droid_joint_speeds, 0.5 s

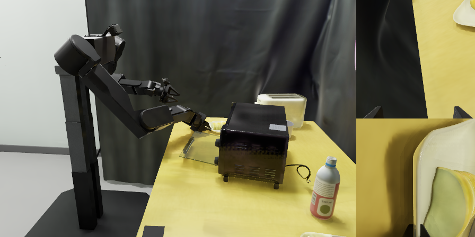R joints -41 -4 64 -62 42 29 23, 521 160 14, 67 48 -57, 47 32 82, 3. L joints -27 -38 0 124 4 13 -30, 329 335 131, 94 8 -34, -9 -88 -46, 49. Camera 504 -1269 589, -10 93 -34, 99 10 0

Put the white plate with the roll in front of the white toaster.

[-0.02, -0.01, 0.05, 0.05, -0.04, -0.05, 0.00, 1.00, 0.00, 0.00, 0.00, 0.00, 0.00, 0.00, 0.00, 0.50]
